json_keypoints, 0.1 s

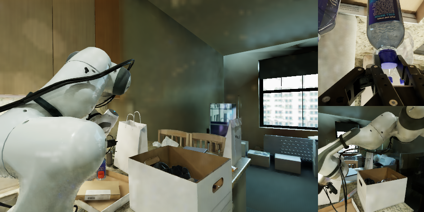R 437 623 211, -16 61 -78, -97 -24 2, 30. Camera -101 -350 510, 81 59 0, 59 -81 -1
{"arm": {"points": [456.2, 550.0, 304.0, 461.0, 628.8, 210.2, 412.8, 617.0, 211.0]}}

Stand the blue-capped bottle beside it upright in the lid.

{"arm": {"points": [459.5, 563.2, 290.9, 448.1, 641.8, 200.4, 428.8, 636.5, 200.5]}}
